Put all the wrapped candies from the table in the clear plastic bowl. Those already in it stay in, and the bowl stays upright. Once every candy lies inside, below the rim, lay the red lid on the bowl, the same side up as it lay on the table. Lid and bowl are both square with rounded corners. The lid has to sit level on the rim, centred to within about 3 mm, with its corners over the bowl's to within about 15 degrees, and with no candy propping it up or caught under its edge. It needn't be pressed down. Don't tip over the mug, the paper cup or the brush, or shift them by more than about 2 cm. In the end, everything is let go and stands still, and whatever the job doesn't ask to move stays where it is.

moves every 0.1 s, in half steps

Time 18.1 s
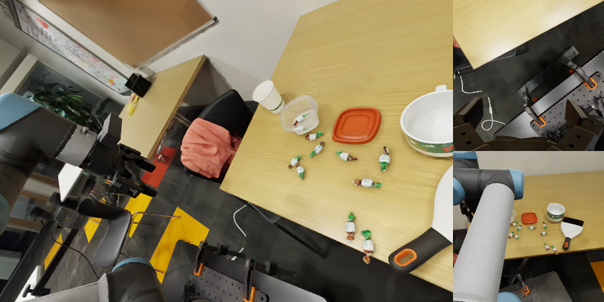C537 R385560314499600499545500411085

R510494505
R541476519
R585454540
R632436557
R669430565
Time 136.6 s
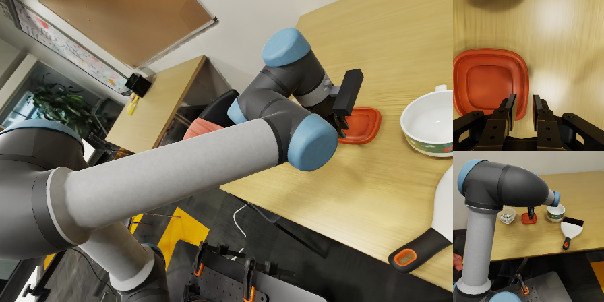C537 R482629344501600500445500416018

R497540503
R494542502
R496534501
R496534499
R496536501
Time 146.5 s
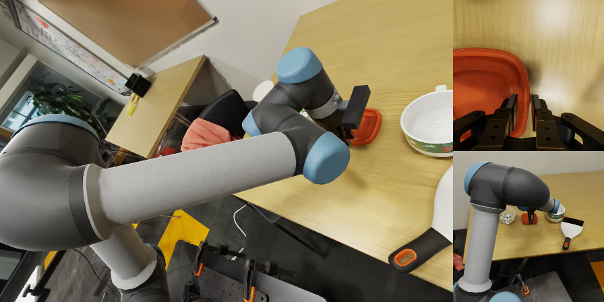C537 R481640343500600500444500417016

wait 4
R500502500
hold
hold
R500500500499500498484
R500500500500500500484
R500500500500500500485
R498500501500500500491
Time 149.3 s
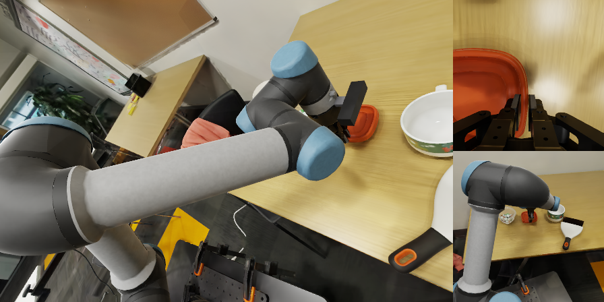C537 R481634343499600500444500417009

R505460503
R505462503
R505462503
R505460503
R504458501
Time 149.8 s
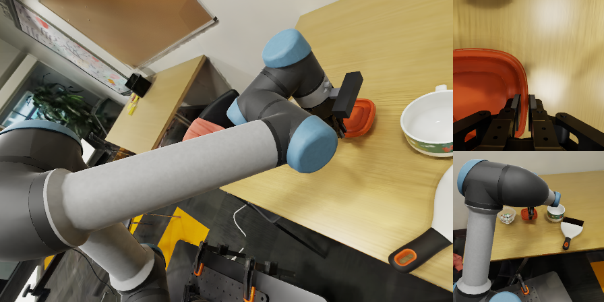C537 R480627343499600500444500417009

R507458502
R507460502
R507460502
R504462501
R504472501
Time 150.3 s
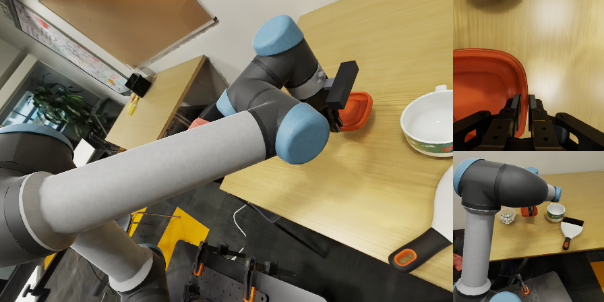C537 R481621343499600500444500417009

R504484501
R507492502
R507492502
R505492503
R504494501
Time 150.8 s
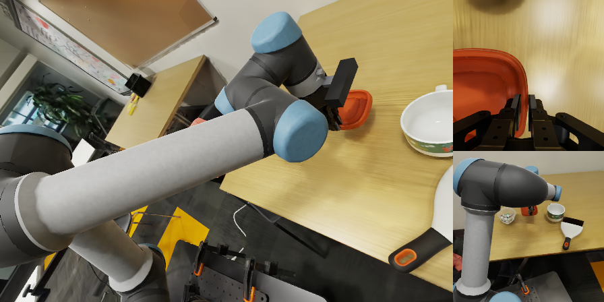C537 R481619344499600500444500417009

R504496501
hold
hold
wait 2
R495500504500494500491
R479498521500478500491
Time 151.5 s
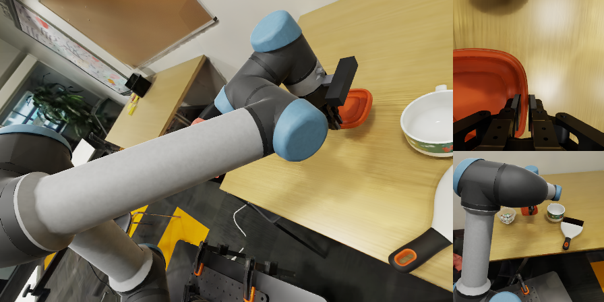C537 R481619344500600500446500416009

R458496540500456500491
R438494558500436500491
R426492566500424500491
R420492568500420500491
R422494561500426500491
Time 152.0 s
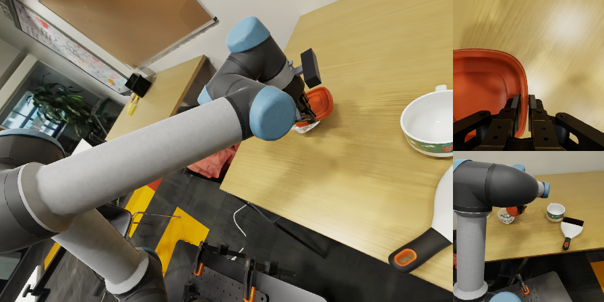C537 R467617357500600501495501400009

R433496549500438500491
R455498530500460500491
R477498513500480500491
R490500503
R496500499
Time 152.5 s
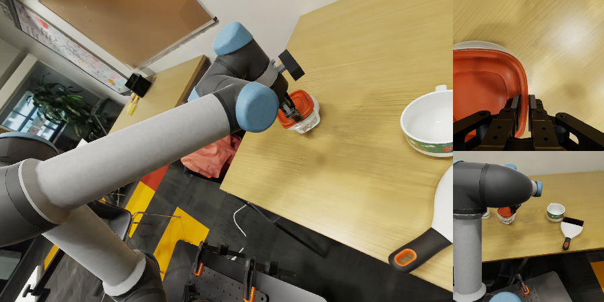C537 R460616362500600501518501402009

R496502499
hold
hold
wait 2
R502502508500504500491
R503502516500506500491
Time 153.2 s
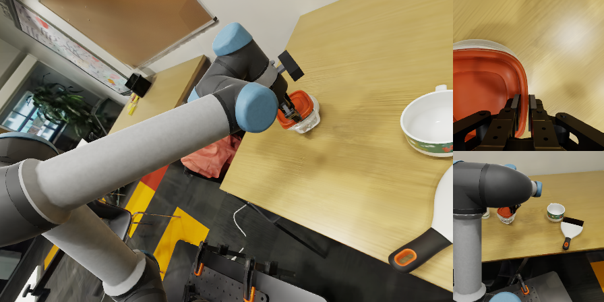C537 R459617363500600501517501402009

R503506516
R501512512
R502520506
R502526506
R503524503
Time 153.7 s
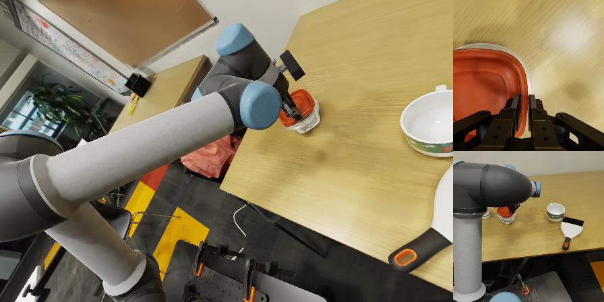C537 R460619365500600501516501401009

R501522502
R500514500
R500512500
R500510500
R500510500
R500508500
